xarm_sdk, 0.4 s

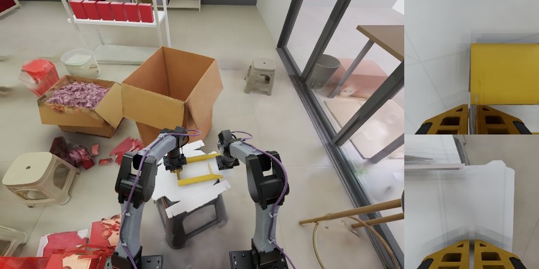R 409 -155 504, 18 1 -98, 15 -99 2, 0. L 385 88 526, -7 0 -100, 17 -98 -1, 3. Camera -65 -1 1345, 63 -4 -77, -5 -100 2
right.set_servo_cartesian([408.8, -154.7, 504.0, 179.1, -10.6, 8.5])
right.set_gripper_position(0)
left.set_servo_cartesian([385.1, 88.1, 526.3, -179.5, 3.8, 10.0])
left.set_gripper_position(30)

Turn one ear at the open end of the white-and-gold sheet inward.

right.set_servo_cartesian([412.8, -141.4, 561.6, 180.4, -6.9, 9.3])
left.set_gripper_position(0)
